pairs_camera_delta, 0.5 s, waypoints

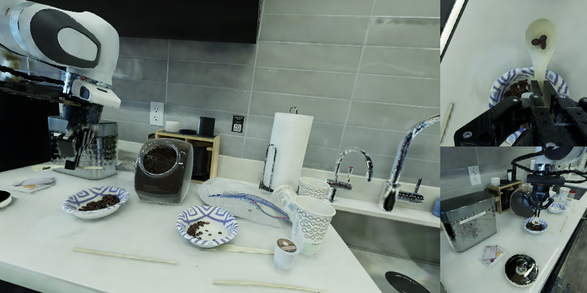R -376 44 445, -30 94 13, -27 -21 94, 10. Camera 301, 11 -98 -18

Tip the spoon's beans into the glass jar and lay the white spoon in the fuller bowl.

position x=+88 y=-22 z=-10 rotation rx=-2.1 ry=+18.3 rz=-1.1 grip=-10
